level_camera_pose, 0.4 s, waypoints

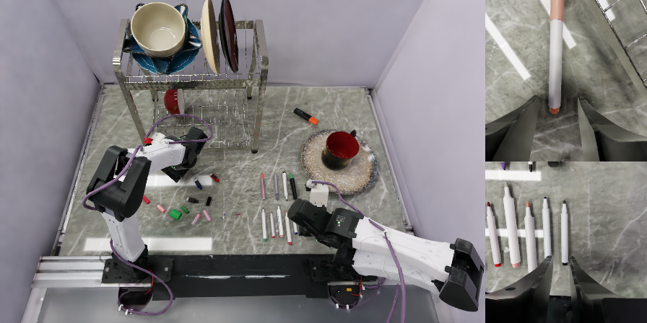R 216 898 306, -4 80 60, 100 1 5, 21. L -215 937 504, -51 79 35, 52 -4 85, 45. Camera 956, 2 87 50, 100 -2 0
R554724326496580560600501505021 L446734376449579535552496585045

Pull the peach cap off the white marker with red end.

R556724327500578563600499502021 L445735376446577534553499585045
